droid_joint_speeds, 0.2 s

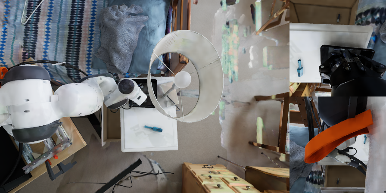R joints -31 49 6 -117 -24 170 26, 532 -201 100, 7 -2 -100, 48 88 2, 25. Camera 501 -345 1230, 6 9 -99, 84 -54 0

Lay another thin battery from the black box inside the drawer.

[-0.03, 0.01, 0.02, -0.01, -0.05, 0.03, 0.06, 0.72]
